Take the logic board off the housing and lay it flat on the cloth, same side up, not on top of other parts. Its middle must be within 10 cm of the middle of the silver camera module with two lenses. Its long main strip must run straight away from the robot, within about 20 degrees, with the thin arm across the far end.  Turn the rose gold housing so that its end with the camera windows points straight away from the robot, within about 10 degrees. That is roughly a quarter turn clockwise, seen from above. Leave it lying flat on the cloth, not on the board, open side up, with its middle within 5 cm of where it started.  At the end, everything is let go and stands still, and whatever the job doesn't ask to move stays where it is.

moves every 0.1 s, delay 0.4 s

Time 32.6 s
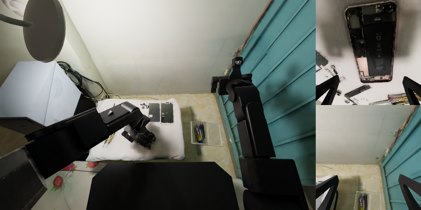C561 R574619352507553584599486501099e582607236 L475684313498600501443500418099e432589278

L506502500
L505504499
L501506498499500500500
L497504498
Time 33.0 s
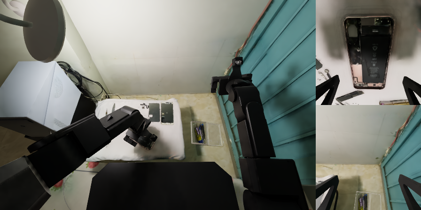C561 R574619352507553584599486501099e582607236 L477685309498600500450499413099e432593273

L497501500
L498499501
L499499501
L499498501
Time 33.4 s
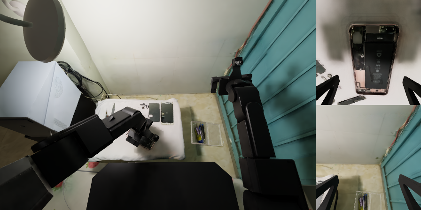C561 R574619352507553584599486501099e582607236 L480687309501600500451501413099e434593273

L499498501
L500498501
L499498501
L500498502
L500498502
L500498501
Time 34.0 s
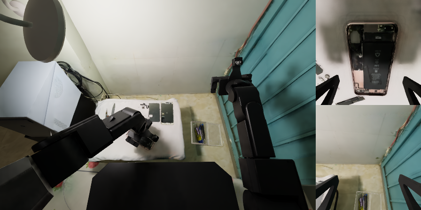C561 R574619352507553584599487501099e582607236 L479687308501600500451500413099e434593273

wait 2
L500504501
L500509500
L498510498
L499508499500499501500
L498507501
L499507500
L499506499
L499504501
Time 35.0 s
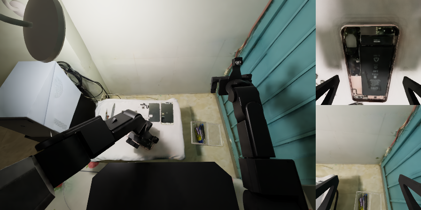C561 R574619352507553584599487501099e582607236 L480691308501600500451500413099e436594274

L499504502
L499503502
L499501503
L499499504500500501494
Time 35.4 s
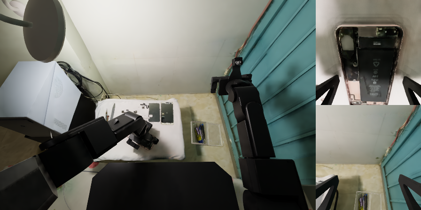C561 R574619352507553584599487501099e582607236 L479694307501600500451500413099e438594274

L500499504500500501494
L499499503501500501488
L498499502500500500488
L499499501500500500488
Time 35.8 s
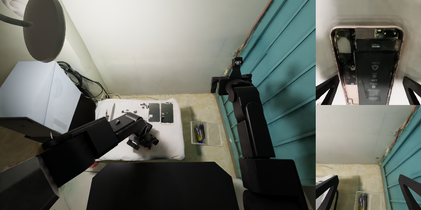C561 R574619352507553584599487501099e582607236 L479695307501600500451500413098e439594274

L498499502501499501488
L498499501500499500488
L498499500500499500494
L498499500500499500494
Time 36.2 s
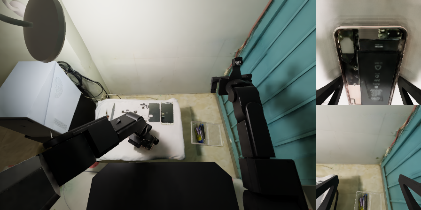C561 R574619352507553584599487501099e582607236 L480695307500600500451500413083e440594275

L500499500500500500494
L500499500500500500504
hold
hold
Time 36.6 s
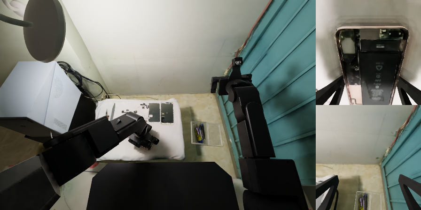C561 R574619352507553584599487501099e582607236 L480695308500600500451500413080e440594275

hold
L500495500
L500492500
L501491501500507500500
L504490502500515498500
L503489504502520500500
L502486509503520500500
L503488506502519499500
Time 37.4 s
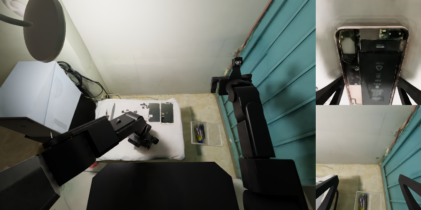C561 R574619352507553584599487501099e582607236 L479695307499600499450499413080e439593275

L503490503502519499500
L503492500501520499500
L502492499501520500500
L502493501502520500500
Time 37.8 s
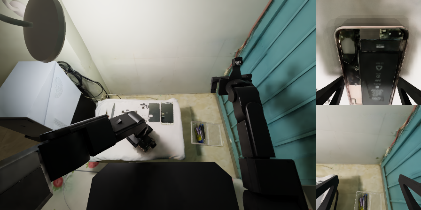C561 R574619352507553584599487501099e582607236 L479693306500600499431499428080e438591278

L503495499501520499500
L501496499501519500500
L501497499501519500500
L501498501500519500500
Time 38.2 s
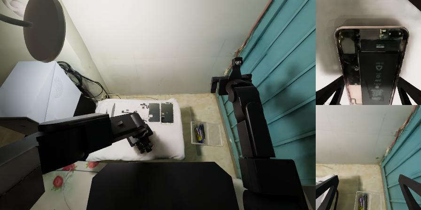C561 R574619352507553584599487501099e582607236 L479692305499600499416499445080e437588282

L501499502500519500500
L502500503501519500500
L500501503501518500500
L501502503501510501500
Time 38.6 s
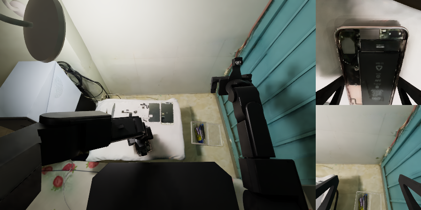C561 R574619352507553584599487501099e582607236 L479693304500600499405500469080e438585285

L501501505501503501500
L504500505
L502501503
L502500502
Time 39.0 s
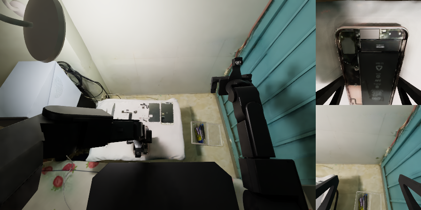C561 R574619352507553584599487501099e582607236 L479694303501600499400501496080e440583288

hold
hold
hold
hold
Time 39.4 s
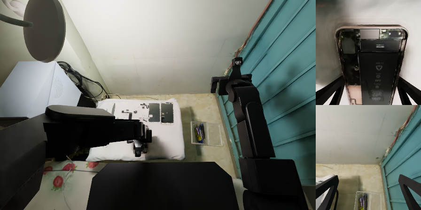C561 R574619352507553584599487501099e582607236 L479695304501600499400501497080e442583289

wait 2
L502499500501501500521
L501499500501501500521
L499500499500501501514
L497500499
L497500500
L497500500
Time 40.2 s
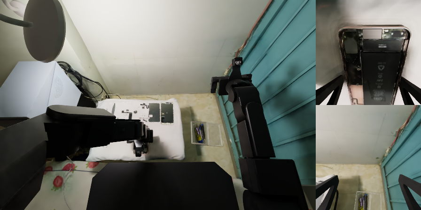C561 R574619352507553584599487501099e582607236 L480695304501600499400501497086e442583289

L498500500
L498491500
L498481500
L502467500
L511457503501501496500
L516458501500501495500
L518462498499501494500
